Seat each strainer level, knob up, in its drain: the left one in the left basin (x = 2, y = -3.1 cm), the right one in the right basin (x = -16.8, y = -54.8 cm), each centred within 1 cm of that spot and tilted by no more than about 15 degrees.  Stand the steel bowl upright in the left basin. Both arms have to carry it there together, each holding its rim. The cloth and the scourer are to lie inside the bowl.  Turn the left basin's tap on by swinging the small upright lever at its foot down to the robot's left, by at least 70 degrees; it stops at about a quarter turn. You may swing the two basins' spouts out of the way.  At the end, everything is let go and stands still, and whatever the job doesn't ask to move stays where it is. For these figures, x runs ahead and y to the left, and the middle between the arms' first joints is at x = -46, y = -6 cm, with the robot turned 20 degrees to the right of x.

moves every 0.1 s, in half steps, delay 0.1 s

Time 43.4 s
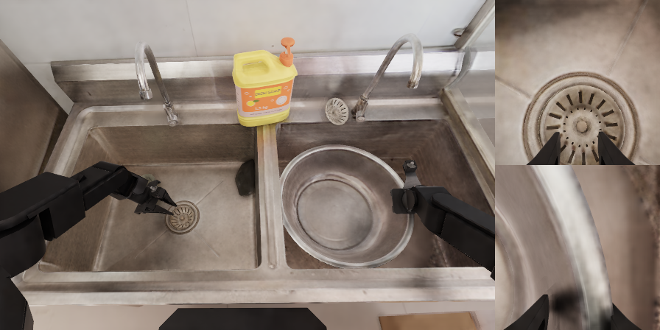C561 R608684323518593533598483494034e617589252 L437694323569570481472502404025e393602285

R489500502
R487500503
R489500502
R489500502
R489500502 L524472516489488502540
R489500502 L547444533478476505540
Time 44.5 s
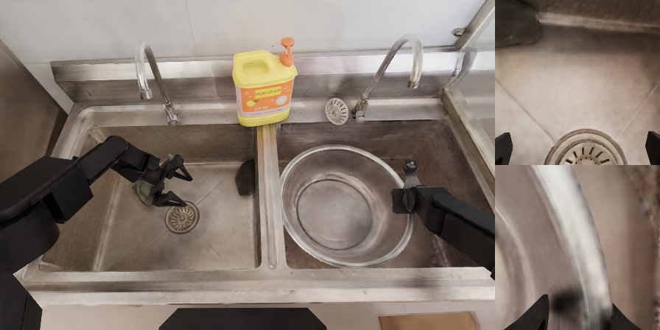C561 R608684323518593533598483494034e617589252 L452676331571568483500476403091e396598288

R489500502 L537478531492468515500
R489500502 L542488503493472511500
R489500502 L539498493498472510500
R489500502 L538502486499472508500
R489500502 L543508482501474507500
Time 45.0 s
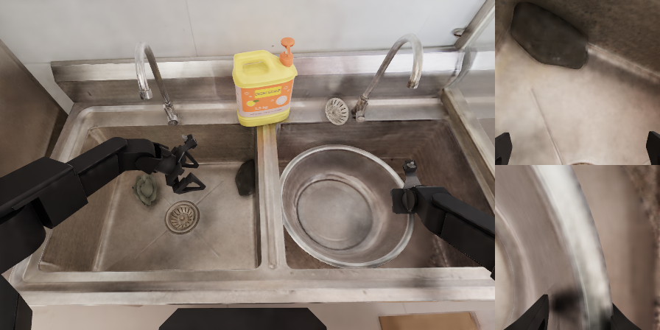C561 R608684323518593533598483494034e617589252 L461671340567574504536473411092e392596287

R489500502 L549512477502474506500
R489500502 L546518477502472506500
R489500502 L545516475502472506500
R489500502 L543518479504470507500
R489500502 L546516479504472507500
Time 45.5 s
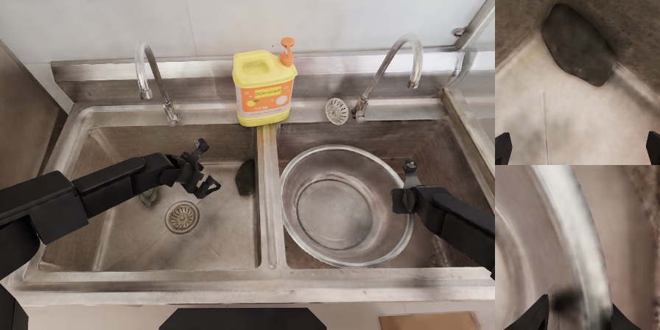C561 R608684323518593533598483494034e617589252 L467675341554579528565481426092e390599284

R489500502 L550516478504474507500e532526510
R489500502 L548508482504488502500
R489500502 L545506482503492500500
R489500502 L525516492502482506500
R489500502 L528520487502482506500
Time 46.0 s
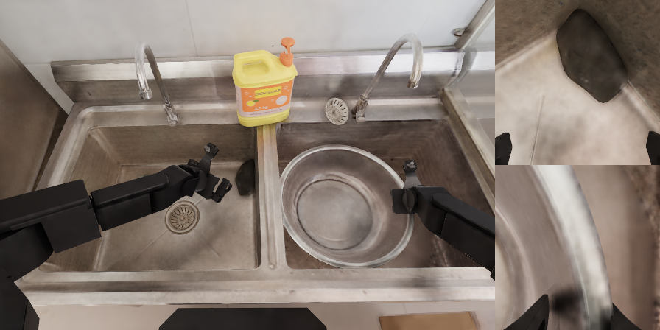C561 R608684323518593533598483494034e617589252 L472677340541581542581488443092e394603285

R489500502 L537510484501494502500
R489500502 L534504487501496502500
R489500502 L520506499503488503500
R489500502 L525508495503488503500
R489500502 L532510491503490503500
